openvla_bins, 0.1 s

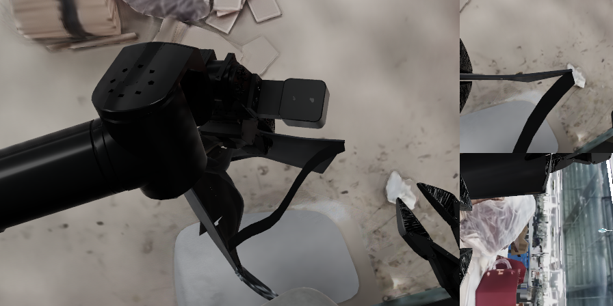R 272 65 848, -57 -79 21, 82 -55 18, 36. L 55 -22 821, 37 23 90, -19 97 -17, 6. Camera 1103, 0 -33 -94

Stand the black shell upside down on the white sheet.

128 128 127 129 128 128 101 127 135 147 128 126 128 0
